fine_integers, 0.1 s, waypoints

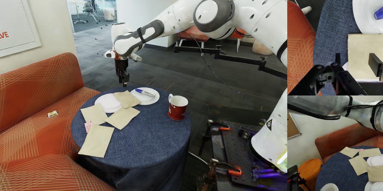R 688 -349 65, 0 1 -100, -71 71 1, 52. Camera 374 494 579, 18 -81 -56, -97 -22 2
68850,-34877,6528,11986,-29038,-90,5227

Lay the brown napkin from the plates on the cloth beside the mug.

68989,-34933,4327,11982,-29022,21,5184
